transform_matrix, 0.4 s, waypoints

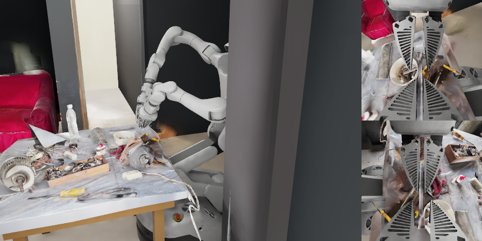R 267 -112 130, 33 38 -86, 94 -12 31, 39. L 273 -61 124, 17 -62 -77, -94 12 -31, 13. Base. Camera 605 1683 800, -29 -89 -34, -95 31 0
right matrix: -0.016 0.943 0.333 0.267 0.916 -0.119 0.382 -0.112 0.400 0.311 -0.862 0.130; gripper: 0.039
left matrix: -0.285 -0.944 0.166 0.273 -0.773 0.124 -0.622 -0.061 0.566 -0.306 -0.765 0.124; gripper: 0.013
base: 0.000 0.000 0.000

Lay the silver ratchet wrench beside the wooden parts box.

right matrix: -0.012 0.942 0.335 0.256 0.915 -0.125 0.385 -0.114 0.404 0.311 -0.860 0.155; gripper: 0.041
left matrix: -0.282 -0.946 0.159 0.275 -0.766 0.122 -0.631 -0.049 0.578 -0.299 -0.759 0.126; gripper: 0.000
base: 0.000 0.000 -0.001
